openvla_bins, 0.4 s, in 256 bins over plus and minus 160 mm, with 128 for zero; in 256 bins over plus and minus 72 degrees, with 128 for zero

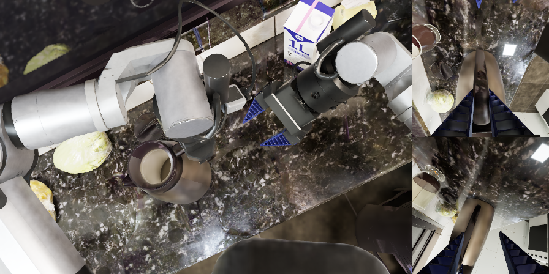R 107 -13 863, -54 38 75, 63 78 6, 59. L -26 15 802, 8 27 96, 50 82 -27, 24. Camera 984, -18 -20 -96

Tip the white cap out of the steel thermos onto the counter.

107 134 134 100 137 148 143 145 127 129 130 130 134 0
